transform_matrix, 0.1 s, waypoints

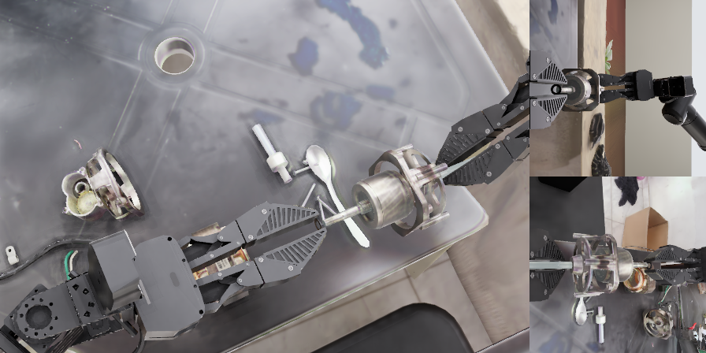R 252 -228 108, -7 73 -68, 100 2 -9, 8. L 253 -62 145, 0 -98 -21, -100 0 1, 13. Camera 155 26 821, 23 -11 -97, -42 -91 0
right matrix: 0.055 0.996 -0.075 0.252 0.680 0.018 0.733 -0.228 0.731 -0.091 -0.676 0.108; gripper: 0.008
left matrix: 0.009 -1.000 -0.003 0.253 -0.207 0.001 -0.978 -0.062 0.978 0.010 -0.207 0.145; gripper: 0.013

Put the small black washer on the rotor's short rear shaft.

right matrix: 0.053 0.996 -0.075 0.252 0.681 0.018 0.732 -0.228 0.730 -0.090 -0.677 0.108; gripper: 0.000
left matrix: 0.007 -1.000 -0.003 0.253 -0.208 0.001 -0.978 -0.068 0.978 0.008 -0.208 0.143; gripper: 0.000
